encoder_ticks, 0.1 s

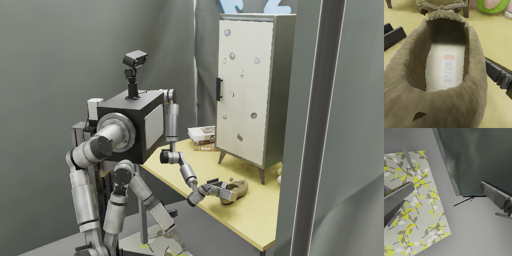R joints 119 -59 -74 -141 48 134 -16, 390 -390 254, 55 3 -83, 52 -79 32, 92. L joints -96 -114 140 -52 60 111 -123, 471 304 42, 30 81 -49, 94 -35 1, 82. Torso joints 643. Base. Camera 650 -1271 991, -22 91 -34, 97 24 0
3402,1373,1208,445,2595,3577,1864,92,954,751,3637,1460,2730,3307,643,82,643,0,0,2048

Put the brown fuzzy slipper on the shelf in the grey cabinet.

3402,1373,1208,445,2595,3577,1864,92,953,751,3637,1462,2729,3308,642,50,643,0,0,2048
